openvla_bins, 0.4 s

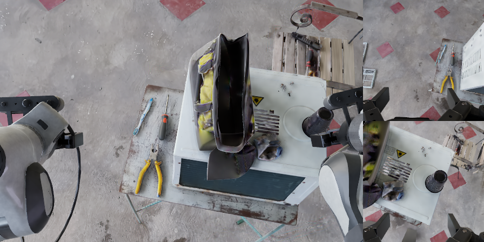R 367 31 961, -1 2 100, 97 -22 2, 88. L -288 37 917, 0 -7 100, 100 -3 0, 88. Camera 1438, 0 -41 -91

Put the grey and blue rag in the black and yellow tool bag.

104 132 163 96 119 39 186 128 128 128 128 128 128 255
